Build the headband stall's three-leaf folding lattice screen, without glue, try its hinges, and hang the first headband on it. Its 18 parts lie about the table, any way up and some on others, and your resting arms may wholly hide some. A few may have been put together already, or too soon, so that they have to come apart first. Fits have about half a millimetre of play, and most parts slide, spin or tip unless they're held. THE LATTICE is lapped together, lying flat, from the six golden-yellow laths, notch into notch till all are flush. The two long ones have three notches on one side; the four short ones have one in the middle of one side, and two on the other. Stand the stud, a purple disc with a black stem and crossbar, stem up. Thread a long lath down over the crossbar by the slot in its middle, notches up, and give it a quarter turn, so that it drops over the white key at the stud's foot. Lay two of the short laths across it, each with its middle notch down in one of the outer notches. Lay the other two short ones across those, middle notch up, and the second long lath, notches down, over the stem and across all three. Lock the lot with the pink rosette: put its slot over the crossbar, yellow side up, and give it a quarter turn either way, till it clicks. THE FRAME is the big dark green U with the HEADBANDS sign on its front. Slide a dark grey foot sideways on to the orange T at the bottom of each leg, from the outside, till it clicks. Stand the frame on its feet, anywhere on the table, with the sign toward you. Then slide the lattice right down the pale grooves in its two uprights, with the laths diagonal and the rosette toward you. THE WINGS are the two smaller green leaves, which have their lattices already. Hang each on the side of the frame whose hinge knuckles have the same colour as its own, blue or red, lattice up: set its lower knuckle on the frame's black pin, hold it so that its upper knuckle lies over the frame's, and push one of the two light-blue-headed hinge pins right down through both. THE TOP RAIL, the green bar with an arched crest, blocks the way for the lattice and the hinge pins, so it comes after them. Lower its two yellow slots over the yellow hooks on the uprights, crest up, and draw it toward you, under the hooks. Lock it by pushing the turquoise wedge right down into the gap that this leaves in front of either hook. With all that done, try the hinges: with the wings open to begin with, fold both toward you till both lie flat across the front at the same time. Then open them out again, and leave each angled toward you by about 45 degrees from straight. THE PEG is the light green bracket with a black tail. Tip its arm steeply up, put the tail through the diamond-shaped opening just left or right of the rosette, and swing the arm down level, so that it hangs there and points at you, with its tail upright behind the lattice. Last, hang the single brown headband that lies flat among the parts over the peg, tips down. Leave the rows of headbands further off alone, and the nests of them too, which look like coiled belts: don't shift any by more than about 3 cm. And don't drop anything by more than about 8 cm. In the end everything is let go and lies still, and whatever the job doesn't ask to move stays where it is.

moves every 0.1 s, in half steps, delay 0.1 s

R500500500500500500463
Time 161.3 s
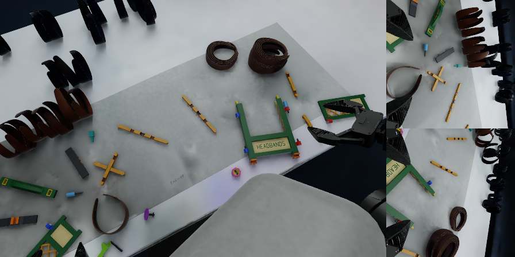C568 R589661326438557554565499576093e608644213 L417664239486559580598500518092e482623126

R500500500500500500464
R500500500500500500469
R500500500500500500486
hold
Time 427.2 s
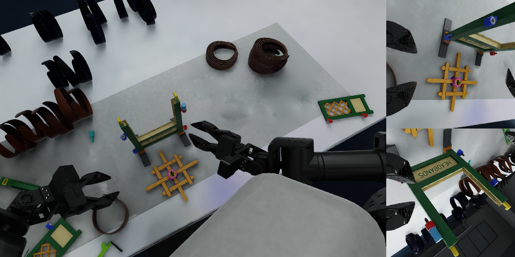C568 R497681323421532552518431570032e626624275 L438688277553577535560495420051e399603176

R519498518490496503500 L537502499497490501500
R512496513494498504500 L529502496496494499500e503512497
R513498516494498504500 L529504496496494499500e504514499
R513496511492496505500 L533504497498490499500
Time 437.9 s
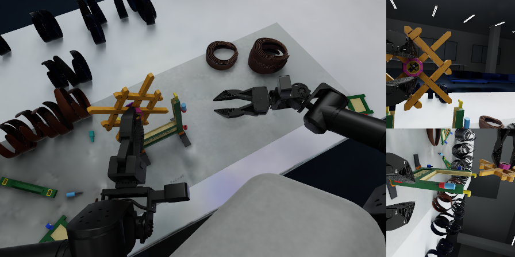C568 R516672340402518499497487599032e623621282 L464626313499507600508599493032e403595219

L513498535506504506490e514472537
L512496532504504506490e515470535
L507494526504502506490
L507494522505502504490
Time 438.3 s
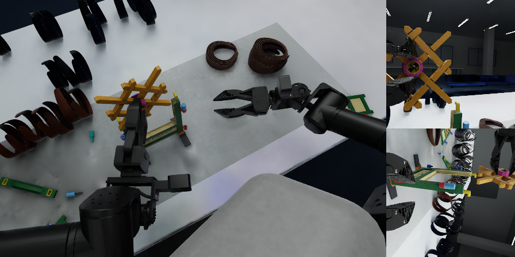C568 R516672340402518499497487599032e623621282 L466626319501504600503600496032e405591225

L506496517
L503498514501500503490
L504496512501500503490e508484518
L506494513503502503490e508480518
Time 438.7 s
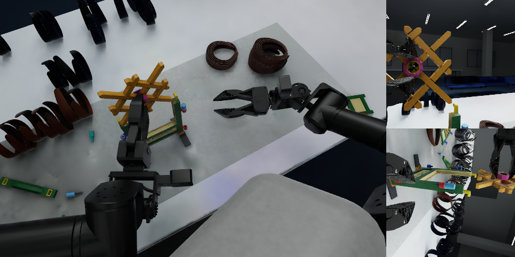C568 R516672340402518499497487599032e623621282 L467627322502503600502600497032e406590228

L505490515505502504490
L502496513
L503496510
L502496505
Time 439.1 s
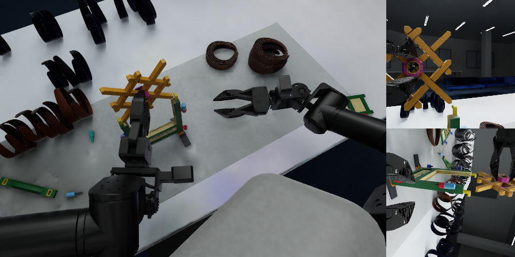C568 R516672340402518499497487599032e623621282 L468626324502501600500600499032e407588230

L501496503
L499496502
L499496502
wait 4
L500510500501504503490
L500518500502508505490
L496526499500506506490
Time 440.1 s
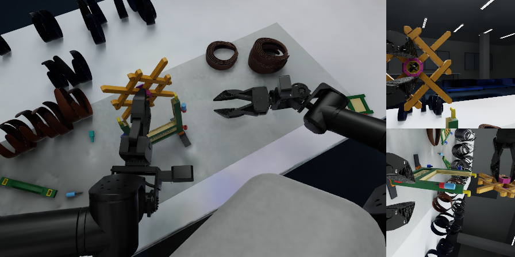C568 R516672340402518499497487599032e623621282 L469626325505499600499600501032e407588230

L494518498
L496514499
L500512500
L500514500
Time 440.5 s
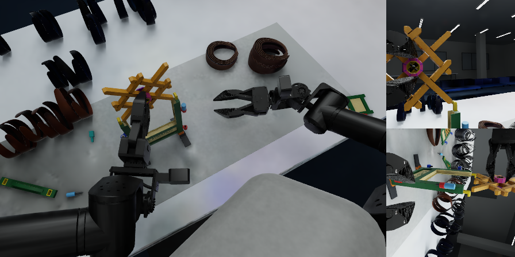C568 R516672340402518499497487599032e623621282 L468629325506499600497600501032e407586230

L501516498
L501516498
L501516498
L501510498
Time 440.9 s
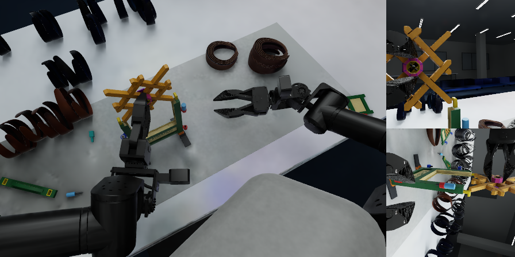C568 R516672340402518499497487599032e623621282 L468631325506499600497600501032e408588231

L499506497
L501504498
L501504498
L499504497
L499504497
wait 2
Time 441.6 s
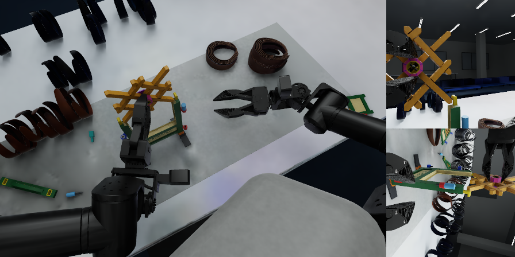C568 R516672340402518499497487599032e623621282 L468632325506499600497600501032e408588231

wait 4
L500506500
L500512500
L500516500
L502514501
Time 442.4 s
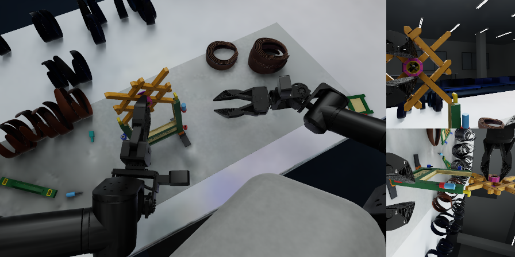C568 R516672340402518499497487599032e623621282 L468633325506500600497600501032e408589231

L502510501
L499510502
L501510503
L502512501
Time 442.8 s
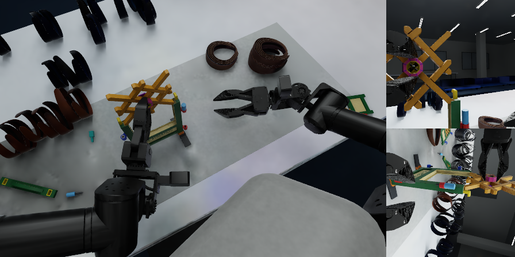C568 R516672340402518499497487599032e623621282 L468635325506500600497600501032e408590231

L502506501
hold
hold
hold
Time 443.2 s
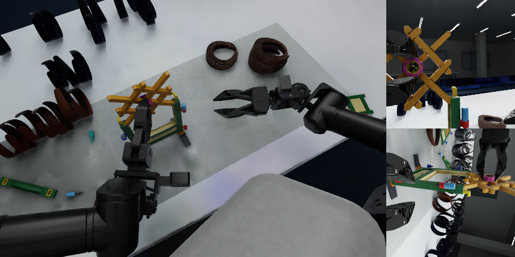C568 R516672340402518499497487599032e623621282 L468637324506500600497600501032e408591231

L499516502
L499530502
L500542500
L501540498
L501538498
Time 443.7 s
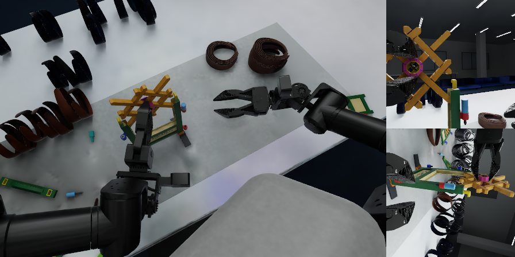C568 R516672340402518499497487599032e623621282 L468642325506499600497600501032e409594232

L500534500
L500526500
L500520500
L500516500
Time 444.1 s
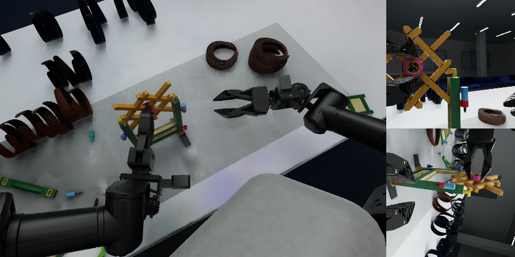C568 R516672340402518499497487599032e623621282 L468648325506500600497600501032e411597233

L500514500
L500510500
L500508500e501514496
L500510500
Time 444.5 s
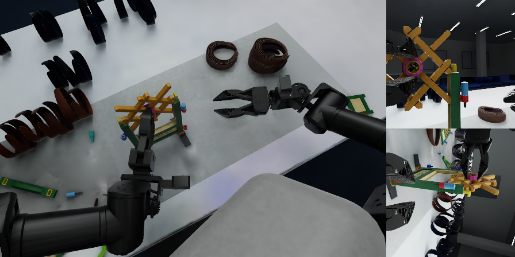C568 R516672340402518499497487599032e623621282 L468650325507499600497600501032e411599233

L498512499
L497510501
L500506500
hold
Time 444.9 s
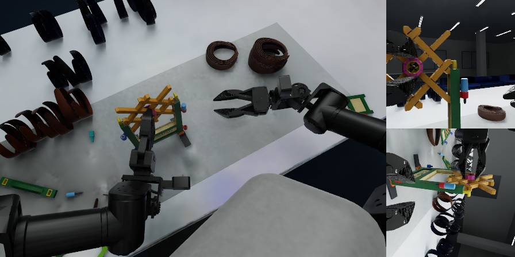C568 R516672340402518499497487599032e623621282 L468652325506500600497600501032e411601232

hold
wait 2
L500518500
L499534502
L500544500499500502490
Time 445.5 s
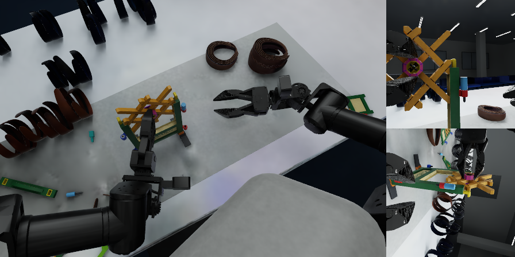C568 R516672340402518499497487599032e623621282 L468654325506499600497600501032e412602232

L500542500
L501544498
L498544499
L498542499499500502490
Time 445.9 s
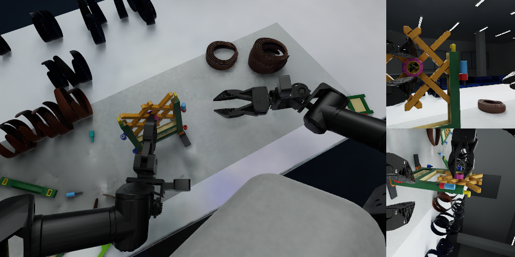C568 R516672340402518499497487599032e623621282 L468662325507499600496600501032e414607233

L498534499
L500528500e508526495
L500516500e505518493
L498514499
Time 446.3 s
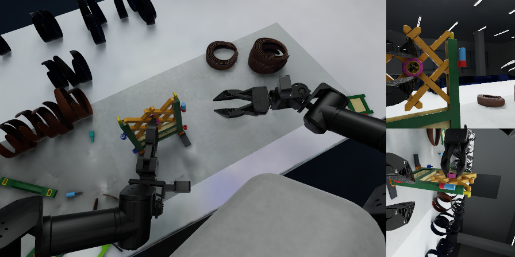C568 R516672340402518499497487599032e623621282 L468669325507499600495600501032e416611233

L497510501
L497512501
L499506502
L500508500
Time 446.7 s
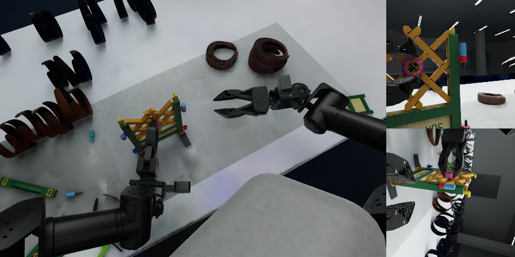C568 R516672340402518499497487599032e623621282 L468671325507499600495600501032e416613232

L500510500
L500512500
L500510500
L500506500
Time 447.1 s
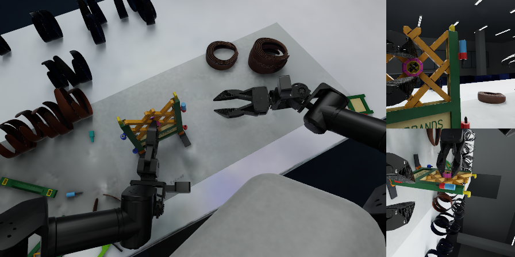C568 R516672340402518499497487599032e623621282 L468673325507499600495600501032e417614232

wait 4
L500500500
L500500500500498500514
L500500500500498500514
L500500500500500500511
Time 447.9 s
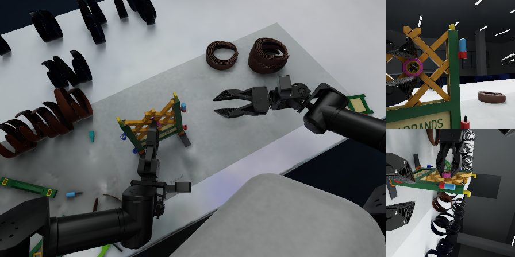C568 R516672340402518499497487599032e623621282 L468673325506499600495600501035e417614232

L500498500502500501505
hold
hold
hold
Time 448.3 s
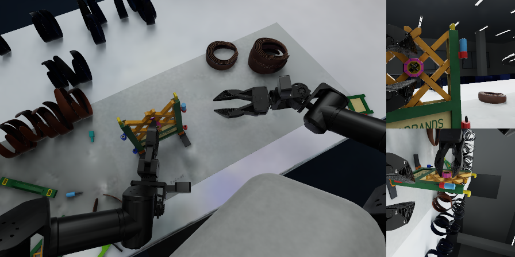C568 R516672340402518499497487599032e623621282 L468673325506499600495600502044e417615232

L501498481
L498500465
L498504459
L499504474
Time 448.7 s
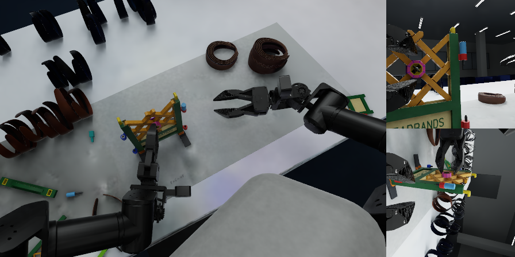C568 R516672340402518499497487599032e623621282 L468672321506498600495600502044e416615231

L499502480
L499502480
L497504478
L499502480e490508479
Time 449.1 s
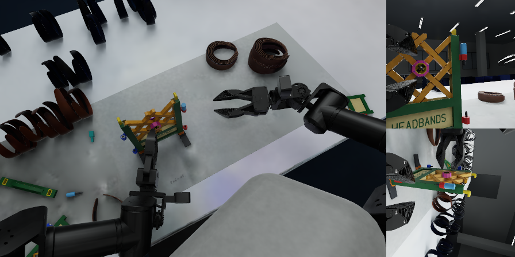C568 R516672340402518499497487599032e623621282 L468673317506498600495600502044e415615229

L499502485e492508480
L497504486
L500500487
L500500487
